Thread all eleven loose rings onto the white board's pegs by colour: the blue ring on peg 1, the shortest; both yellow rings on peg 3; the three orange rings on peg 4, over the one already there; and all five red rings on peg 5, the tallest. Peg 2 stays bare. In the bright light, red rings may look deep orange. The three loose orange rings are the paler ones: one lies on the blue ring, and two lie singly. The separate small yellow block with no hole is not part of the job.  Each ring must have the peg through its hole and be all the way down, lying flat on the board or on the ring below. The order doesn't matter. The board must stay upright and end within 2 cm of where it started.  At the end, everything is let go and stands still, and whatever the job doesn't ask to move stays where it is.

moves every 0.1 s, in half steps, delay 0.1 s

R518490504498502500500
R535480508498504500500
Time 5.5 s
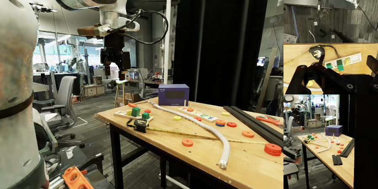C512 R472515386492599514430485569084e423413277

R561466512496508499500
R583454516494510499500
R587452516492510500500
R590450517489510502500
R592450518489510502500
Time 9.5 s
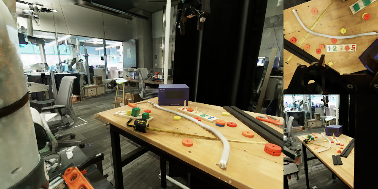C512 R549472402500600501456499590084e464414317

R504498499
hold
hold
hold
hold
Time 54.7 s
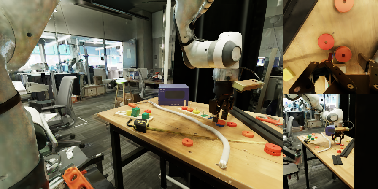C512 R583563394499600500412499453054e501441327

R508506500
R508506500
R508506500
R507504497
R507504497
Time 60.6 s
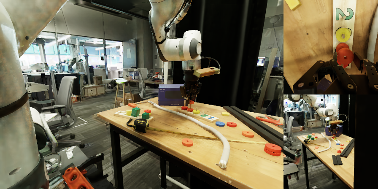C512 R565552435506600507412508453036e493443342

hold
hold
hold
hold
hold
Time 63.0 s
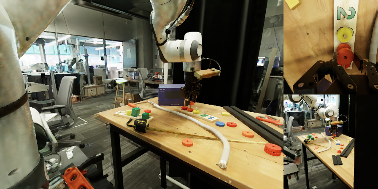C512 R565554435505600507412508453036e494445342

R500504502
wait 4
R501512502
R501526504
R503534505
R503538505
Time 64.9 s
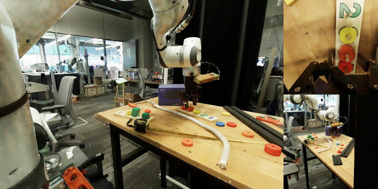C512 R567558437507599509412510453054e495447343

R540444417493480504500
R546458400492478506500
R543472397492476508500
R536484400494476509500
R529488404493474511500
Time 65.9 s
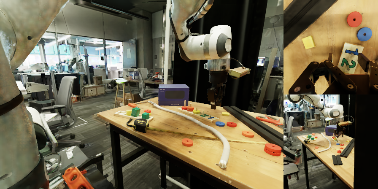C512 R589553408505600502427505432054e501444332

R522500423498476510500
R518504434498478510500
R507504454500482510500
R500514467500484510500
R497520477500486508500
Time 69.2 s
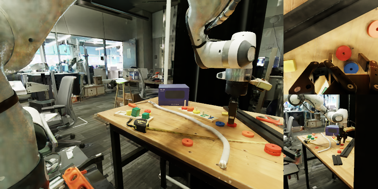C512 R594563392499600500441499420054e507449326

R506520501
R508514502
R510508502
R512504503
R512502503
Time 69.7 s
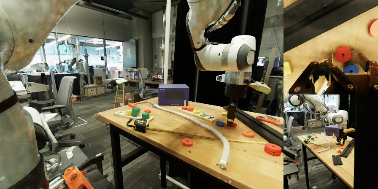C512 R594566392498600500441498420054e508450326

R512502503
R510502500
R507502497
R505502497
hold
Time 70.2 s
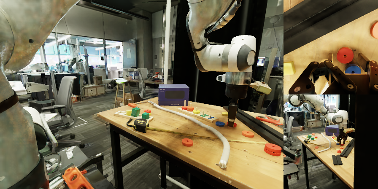C512 R595566393500600501440500420054e508450326

hold
hold
hold
hold
hold
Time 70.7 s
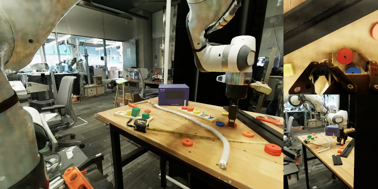C512 R595566393500600500441500419054e508451327

hold
hold
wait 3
R500498500500500500468
R500500500500500500468
R498500500500500500471
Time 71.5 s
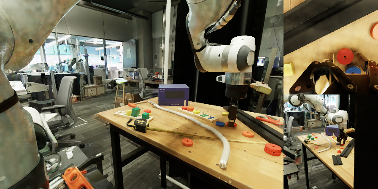C512 R595566392500600500441500419041e508451327

R500498500500500500481
R498484500500500500487
R498470500500500500487
R492436506500504500487
R487406513502506500490
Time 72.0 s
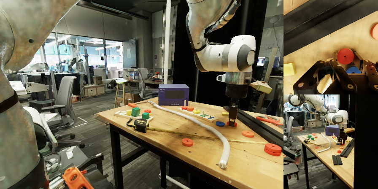C512 R596564393501600500440501420036e507449327

R460390540502508500490
R435388567503510503490
R415414581503510505490
R406444583505510505490
R408468575504510507490
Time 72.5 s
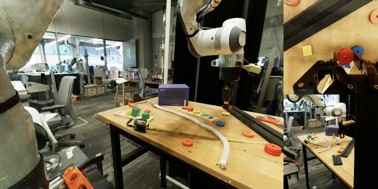C512 R591547405505600502436505423036e502443329

R430486543503508507490
R435494542503508507490
R436494546504508507490
R428494559505510505490
R439492547505508505490
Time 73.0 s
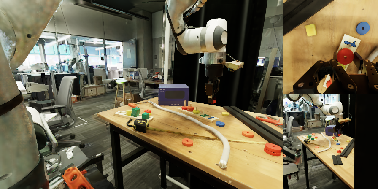C512 R581546416505600503433505426036e498441333

R438494553505508503490
R437494557505508503490
R433496566505508503490
R445496549505506503490
R444498554505506503490
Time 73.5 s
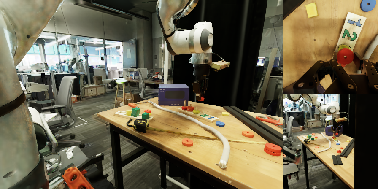C512 R571545428505600504430507429036e495441337

R450500554506508501490
R450502554506508501490
R459504544504506501490
R464508539
R474510531501504502490
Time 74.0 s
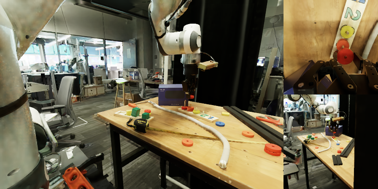C512 R563545437506600506427509432036e492442341

R481512528
R485512527502504500490
R490512526
R493510521
R499514514
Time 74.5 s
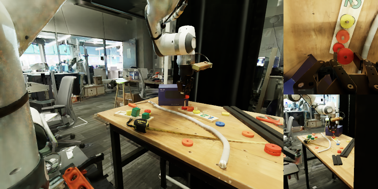C512 R559546441506600507426509433036e491442343

R502518511
R504524509
R504524507
R504518507
R504512507
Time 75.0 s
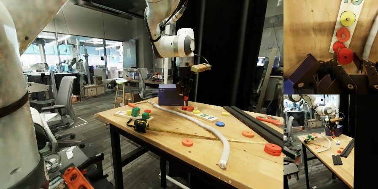C512 R559548442506600507426509434036e491443343

R504506507
R505504505
R505504505
R505506505
R503504503
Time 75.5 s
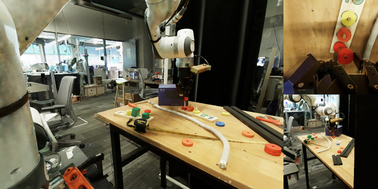C512 R559549443506600507426509434036e491444344

R501504502
hold
hold
hold
hold
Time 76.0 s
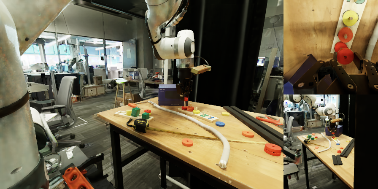C512 R559549443506600507426509434036e492445344

R501500502
R505500505
R505502505
R503504505
R501510502
R500512500
R500510500
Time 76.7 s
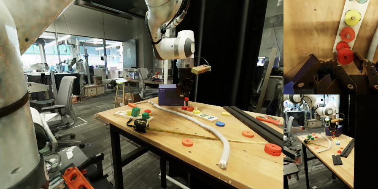C512 R560550444506600507426510434036e492446345

R500508500
R501504502
R503504503
R503504503
R503504503
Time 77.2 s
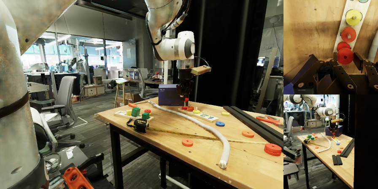C512 R560551445506600507426510434036e492447345

R503504503
R503502503
R502502500
hold
R497502495
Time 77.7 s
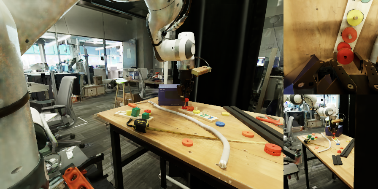C512 R561551445507599508426510434036e493448346

R495502495
R495502495
R495502495
R496502493
R496500493
R497500493
R497500493
R497500495
R497500495
R497498497
hold
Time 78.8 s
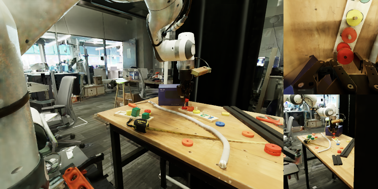C512 R561552445506600507426509434036e493448346

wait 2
R500510500
R501522502
R501534502
R503546503
R503546505
R506544508
R507530512
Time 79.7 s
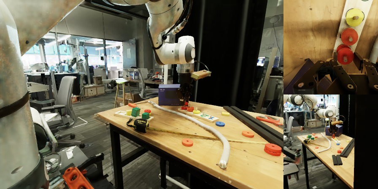C512 R560558444504600505426506433036e494450347

R509518513505502497490
R509510514507502497490
R511504515507502497490
R509504514507502497519
R509504513505502497519
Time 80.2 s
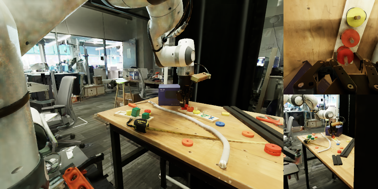C512 R560559444505600505426507433036e494451347

R508482510505502497519
R504462507502500499510
R512436482500502500500
R519416455500506502500
R524428424497508505500
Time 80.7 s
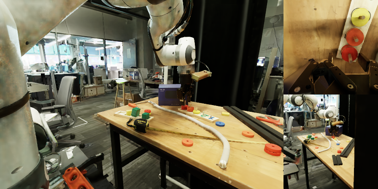C512 R563555445507599508425511435055e494449346

R527446402494510507500
R523468386494510509500
R506484407496506509500
R501490408495506511500
R501490408497506512500
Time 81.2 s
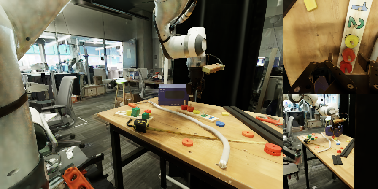C512 R572549432508600505421509440055e495444340

R507490401498506510500
R501488416498504510500
R504490413498504508500
R504492413498504508500
R509494403498506510500
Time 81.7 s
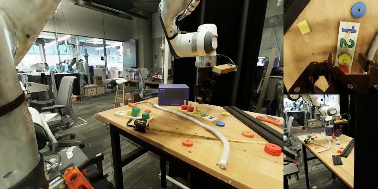C512 R578549417506600502417506445055e496441335

R502494420500504508500
R504502421500504508500
R502508422500504508500
R502514422500504508500
R499510436503504507500
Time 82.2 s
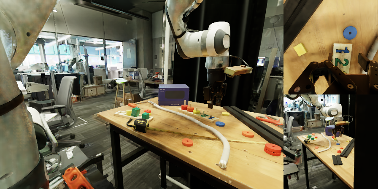C512 R583551403503600499414503449055e497439331

R496516450503502507500
R490518465503502507500
R488522472503502505500
R489522479503500505500
R490522483505500505500
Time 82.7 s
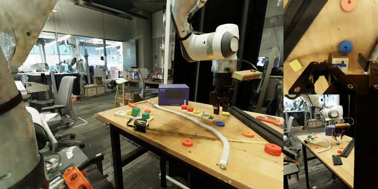C512 R585555396502600498413501451055e498439329

R491516487505500505500
R492516492505500505500
R491518494505500505500
R490520498505500505500
R490522498505500505500
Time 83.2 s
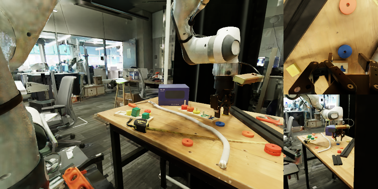C512 R585558395502600498412501452055e499440329

R490518498505500505500
R490512498505500503500
R490506498505500503500
R490502500505500503500
R490500498505500505500
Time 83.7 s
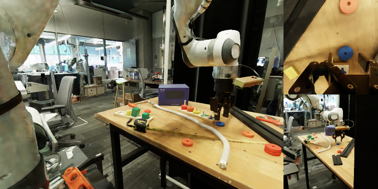C512 R585560395502600498412501452055e500441329

R488500497503500505500
R490500498
R493500496
R492498498
R494496499
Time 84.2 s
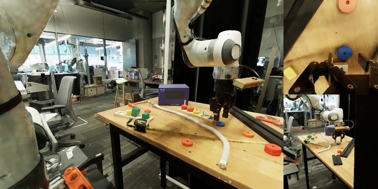C512 R584561394500600499412500453055e500441329

R496496499
R496494501
R496494501
R496494501
R498496500
hold
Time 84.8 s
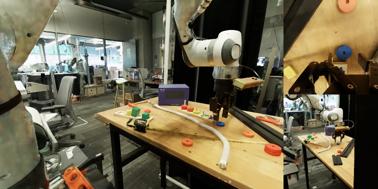C512 R584560395500600500412500452055e500441329

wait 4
R500510500
R500516500500498500500
R500522500
R502524500
R505526503
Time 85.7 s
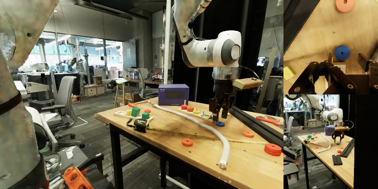C512 R583562394499600499412499452055e500440329

R509528504
R513532507
R513528507
R515524508
R515520506
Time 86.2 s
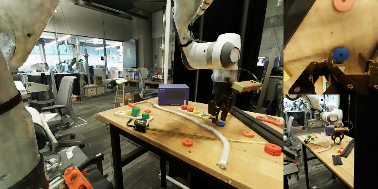C512 R582564393498600499412498452055e500441329

R515516506
R515514506
R515514508
R513514505
R511510505
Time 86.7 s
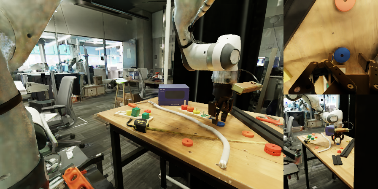C512 R582565394499600500412499452055e501442329

R512506503
R510500502
R508498502
R506498499
hold
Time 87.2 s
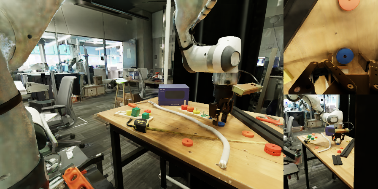C512 R584566395500600501413500451055e501443329

hold
hold
R497500497
hold
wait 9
R500498500500500500468
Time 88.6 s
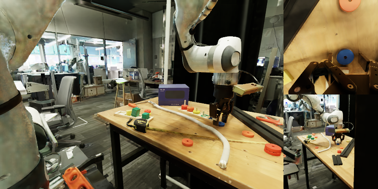C512 R584566394500600500413500451055e502443329

R500500500500500500468
R500498500500500500471
R500498500500500500480
R500486500500500500486
R500472500500500500486
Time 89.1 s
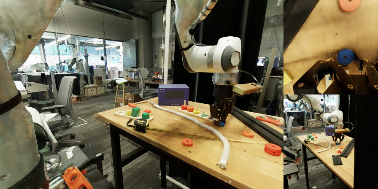C512 R584566394500600500413500451036e501443329

R497440505503500497486
R495410513505500495490
R481416535506500493490
R469434552508500494490
R459460560507500496490
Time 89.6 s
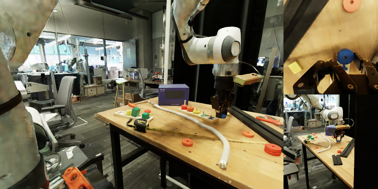C512 R585555398504600501413504451036e498439329

R462484547507500497490
R469506534507500497490
R478518524507502497490
R485522519507502497490
R490524518507500496490
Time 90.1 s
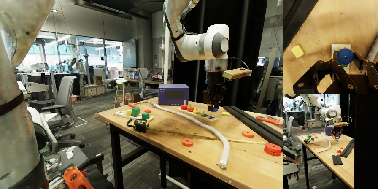C512 R580554405505600503413506451036e496438331

R491524520507500496490
R494526517507500496490
R497528512505500497490
R500528508505500497490
R501526506505500497490
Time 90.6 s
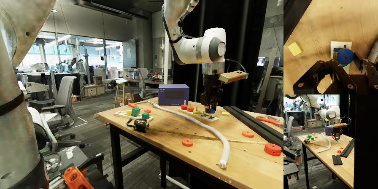C512 R579557407506600504413507451036e496439332

R503520507505500497490
R503514507505500497490
R503510507505500497490
R503508507505500497490
R503508505505500497490
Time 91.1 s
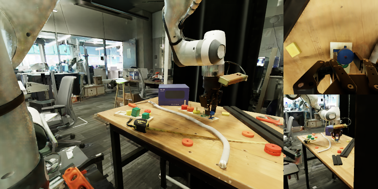C512 R579558407506600504413507451036e497439332

R501508504
R500508502
R498504500
hold
hold
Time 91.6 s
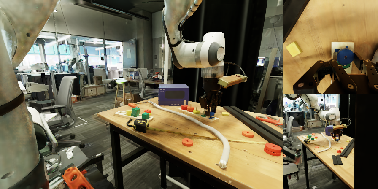C512 R579560408507600506413509451036e497440332

hold
hold
hold
hold
hold
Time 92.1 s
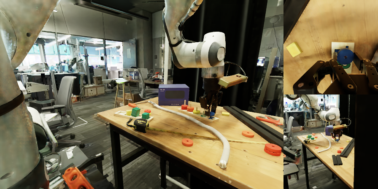C512 R579559408507600506413509451036e497440332

hold
R500502502
R501504504
R501508504
R501512502
R503512505
R505512505
R507510506
R508508508
R510506509
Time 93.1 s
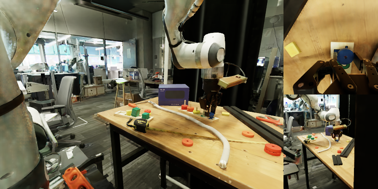C512 R579560408507600506413509451036e497440332

R512506511
R514506511
R514506511
R514506511
R514508511
R512508511
R508510508
R505510505
R501510502
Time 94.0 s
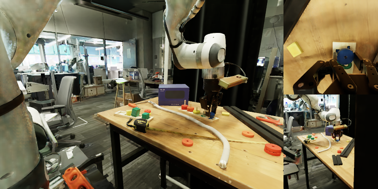C512 R580560409507600506413509451036e498441332

R500510502
R498510501
R498510501
R498510501
R498510501
R498510501
R498510500
R496510499
R496510499
R496510499
R496510499
R498502500
R500496500
R500492500
R499488498
R499486498
R499486498
R499486498
R497486497
R496488493
R494492490
R494492490
R494492490
R494492490
R494492490
R494492490
R494492490
R494492490
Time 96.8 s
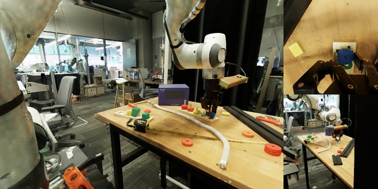C512 R581560409507600506413509451036e498441333

R496492491
R497492493
R497492495
R497494497
R497496497
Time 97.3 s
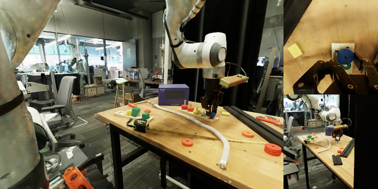C512 R581560408507600505413509451036e498441332

hold
hold
hold
hold
hold
